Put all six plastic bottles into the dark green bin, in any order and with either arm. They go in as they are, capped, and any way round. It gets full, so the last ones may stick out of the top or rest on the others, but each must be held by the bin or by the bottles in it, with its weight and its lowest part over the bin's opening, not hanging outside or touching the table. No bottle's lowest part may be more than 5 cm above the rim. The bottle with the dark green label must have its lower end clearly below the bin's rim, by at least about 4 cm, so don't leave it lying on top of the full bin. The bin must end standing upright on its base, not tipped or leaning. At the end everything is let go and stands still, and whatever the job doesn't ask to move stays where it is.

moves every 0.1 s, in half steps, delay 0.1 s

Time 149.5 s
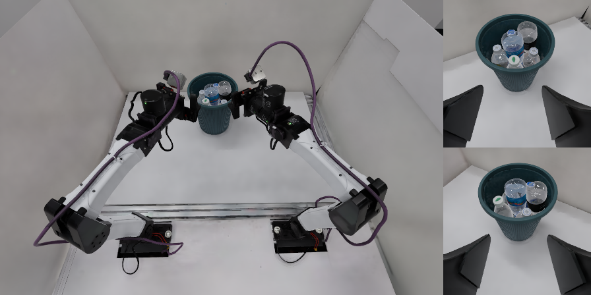C558 R512623380449521583585500552077 L467623378541520589591499458084

done
